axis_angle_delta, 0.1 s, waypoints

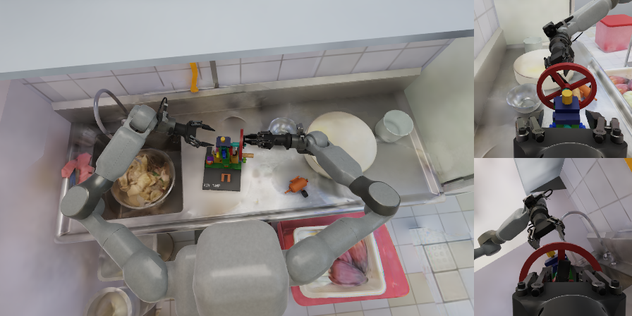R 504 -109 317, 13 99 2, 87 -10 -49, 32. L 514 32 344, -10 -86 -51, -99 13 -2, 68. Camera 75 -44 1285, 34 -2 -94, -10 -100 -2

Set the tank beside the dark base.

right position: -0.3 -3.0 0.0; rotation: -0.67 -0.73 -0.07 0.7; gripper: 3.2
left position: 0.0 0.0 0.0; rotation: 0.81 0.48 -0.35 0.4; gripper: 6.8
